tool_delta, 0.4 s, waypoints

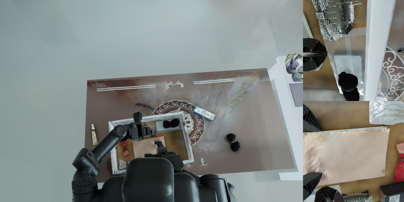R 13 1450 179, -27 91 31, -5 -33 94, 84. L 1 1432 281, 54 84 8, 83 -55 12, 0. Camera 1470, -1 94 34, 100 1 0

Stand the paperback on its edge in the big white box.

R499510500492501500501 L498502500500501500500
